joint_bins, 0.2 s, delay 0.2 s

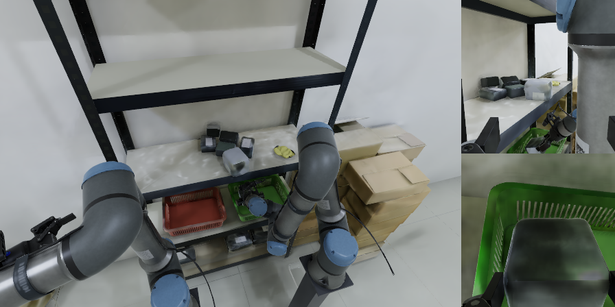R joints -26 -112 -148 5 44 54, 453 -116 -275, 72 -15 -68, -3 -98 19, 86. L joints 11 -96 -93 -175 76 180, 161 511 149, 41 -91 7, -91 -41 0, 88. Camera -303 205 729, 73 -21 -65, -27 -96 1

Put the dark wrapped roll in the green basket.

111 115 137 146 149 114 139 128 128 128 128 128 128 255
